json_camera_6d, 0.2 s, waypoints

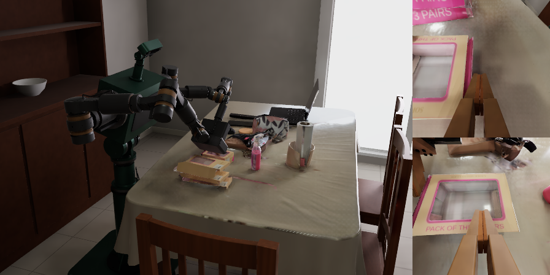R 54 72 2007, 37 45 81, 85 18 -49, 0. L 0 55 2102, -35 88 -33, -87 -17 47, 0. Camera 819, 0 -94 -34
{"right": {"position": [0.054, 0.072, 2.007], "rotation": [0.365, -0.875, 0.318, 0.853, 0.177, -0.492], "gripper": 0.000}, "left": {"position": [0.000, 0.055, 2.102], "rotation": [-0.350, -0.451, -0.821, -0.868, -0.172, 0.465], "gripper": 0.000}}

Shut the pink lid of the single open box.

{"right": {"position": [0.054, 0.072, 2.007], "rotation": [0.362, -0.874, 0.324, 0.859, 0.177, -0.481], "gripper": 0.000}, "left": {"position": [0.006, 0.057, 2.100], "rotation": [-0.352, -0.448, -0.822, -0.868, -0.172, 0.466], "gripper": 0.000}}
